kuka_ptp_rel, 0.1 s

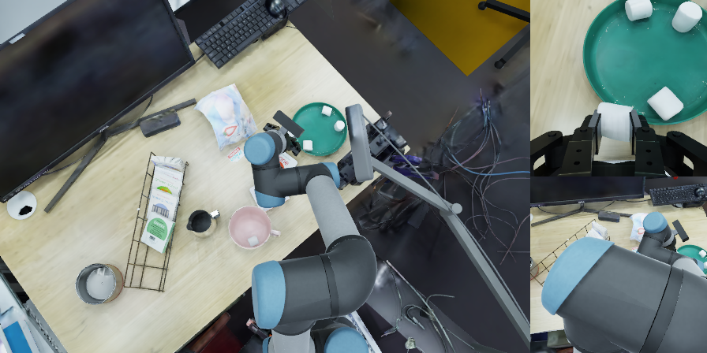R joints -219 -64 112 -160 -112 45, 508 -365 74, 3 -51 -86, -100 -3 -2, 23. Camera 284 3 1372, 14 -17 -98, -74 -67 1

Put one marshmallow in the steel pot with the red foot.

; hold
